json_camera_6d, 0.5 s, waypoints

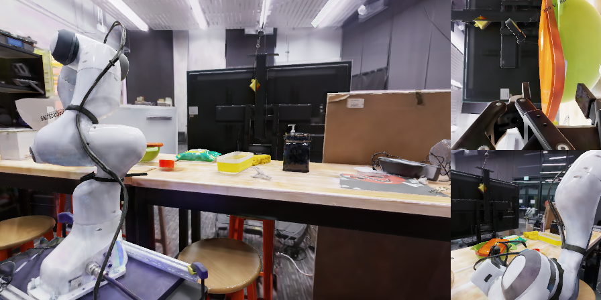R -551 -21 1185, 61 -12 78, 1 99 14, 54. Camera 232, 1 -99 -13
{"arm": {"position": [-0.551, -0.021, 1.185], "rotation": [0.790, 0.076, -0.608, 0.014, 0.990, 0.143], "gripper": 0.054}}

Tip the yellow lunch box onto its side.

{"arm": {"position": [-0.576, -0.058, 1.135], "rotation": [0.780, 0.098, -0.618, -0.020, 0.991, 0.132], "gripper": 0.032}}
